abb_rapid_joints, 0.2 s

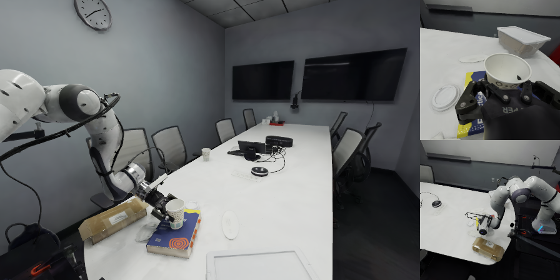R joints 21 56 -5 -104 -75 116 -25, 573 -39 105, 20 -87 -45, -97 -24 2, 78. Camera 99 -537 662, 81 52 -28, 54 -84 -2
MoveAbsJ [20.7,56.4,-4.7,-103.8,-74.6,116.0,-25.3], vmax, fine, tool0;
g_MoveTo 77.6;

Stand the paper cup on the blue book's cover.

MoveAbsJ [20.2,56.0,-4.4,-104.4,-73.6,116.5,-23.7], vmax, fine, tool0;
g_MoveTo 78.3;
